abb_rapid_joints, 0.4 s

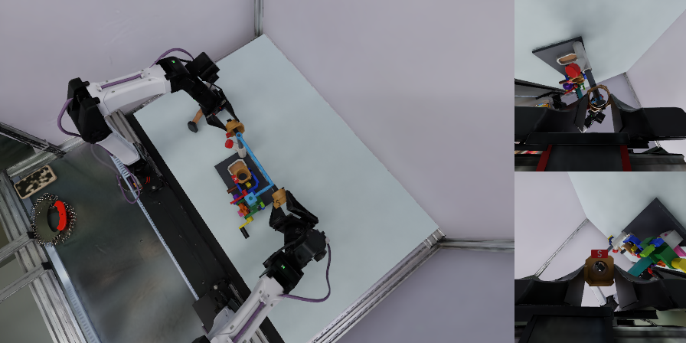R joints 8 80 49 -8 -36 100, 346 -124 198, 54 66 -52, -70 2 -71, 55. L joints 0 94 77 -53 30 -89, 361 193 189, 31 -51 -81, 93 -1 36, 44. Camera 217 -169 955, 15 21 -97, 81 -59 0
T_ROB_R: MoveAbsJ [7.8,80.1,49.5,-7.9,-35.8,99.8], vmax, fine, tool0;
T_ROB_R: g_MoveTo 54.5;
T_ROB_L: MoveAbsJ [0.1,94.3,77.5,-53.0,29.7,-88.6], vmax, fine, tool0;
T_ROB_L: g_MoveTo 44.0;

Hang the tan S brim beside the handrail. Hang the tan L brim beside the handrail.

T_ROB_R: MoveAbsJ [10.3,80.7,48.8,-5.3,-32.8,101.9], vmax, fine, tool0;
T_ROB_R: g_MoveTo 13.8;
T_ROB_L: MoveAbsJ [-0.7,93.5,76.4,-51.5,27.9,-88.7], vmax, fine, tool0;
T_ROB_L: g_MoveTo 0.0;
